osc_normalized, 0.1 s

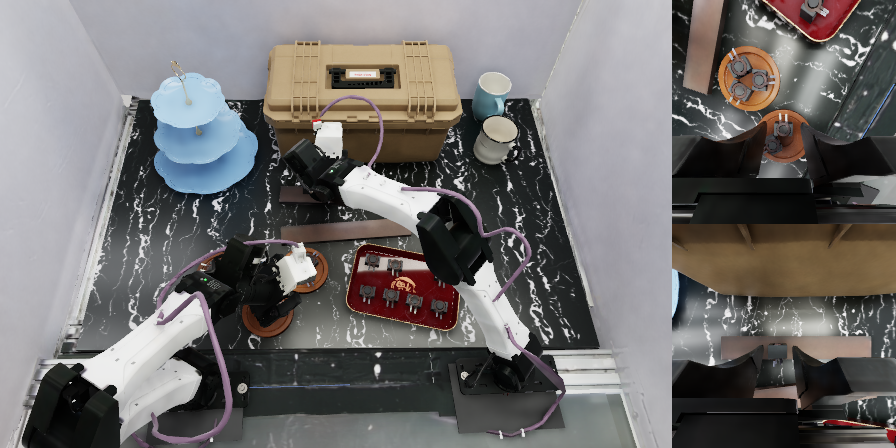R 448 38 69, 75 -8 -65, -8 -100 3, 47. L 165 144 56, 24 -59 -77, -94 -35 -3, 54. Camera -164 50 946, 49 -3 -87, -5 -100 0

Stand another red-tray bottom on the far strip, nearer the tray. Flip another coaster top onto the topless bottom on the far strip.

[-0.055, -0.042, 0.016, 0.010, -0.009, -0.010, -0.14, 0.000, 0.000, 0.000, 0.000, 0.000, 0.000, -0.21]
